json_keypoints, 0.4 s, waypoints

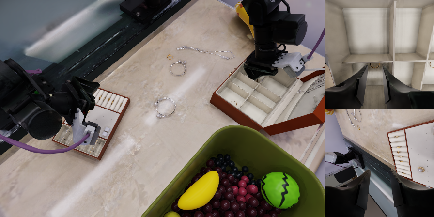R 210 -154 125, 20 74 -64, -5 -64 -76, 39. L 504 270 27, 47 -2 -88, -5 -100 -1, 30. Camera 543 -255 622, -30 34 -89, 75 66 0
{"right": {"points": [186.4, -242.6, 201.7, 211.9, -134.7, 147.3, 209.0, -172.4, 102.6]}, "left": {"points": [447.0, 272.7, 132.4, 502.3, 245.4, 26.4, 504.8, 295.4, 26.7]}}

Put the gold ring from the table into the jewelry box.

{"right": {"points": [186.2, -242.6, 201.7, 211.7, -134.4, 147.7, 208.7, -172.8, 102.3]}, "left": {"points": [421.3, 261.4, 207.2, 464.4, 234.1, 95.9, 468.9, 282.9, 96.5]}}
